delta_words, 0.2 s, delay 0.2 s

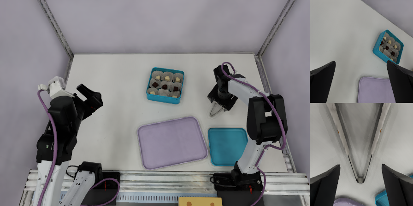R 295 920 519, 24 94 25, 74 -2 -67, 71. L -265 653 396, -8 37 92, 85 -46 26, 86. Camera 965, -3 86 50, 100 3 0

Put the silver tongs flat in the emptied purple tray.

R right 3 down 15 away 7 tipaway 1 ccw 1 open 1 L right 0
